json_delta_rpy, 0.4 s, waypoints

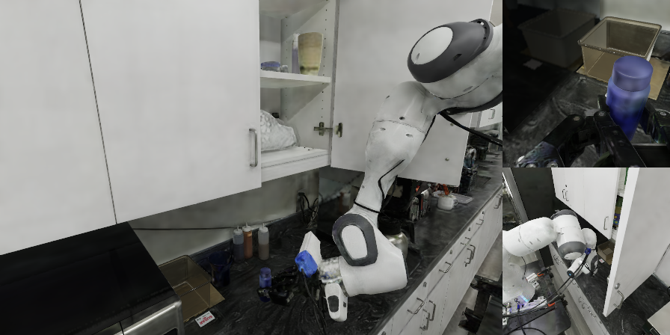R 578 150 217, 78 49 -39, 52 -85 -4, 33. Camera 147 513 685, 77 -59 -23, -61 -79 -2

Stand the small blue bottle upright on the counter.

{"arm": {"position": {"x": 18.4, "y": -8.6, "z": -61.1}, "rotation": {"roll": -1.8, "pitch": -2.2, "yaw": -2.1}, "grip": 0.00}}
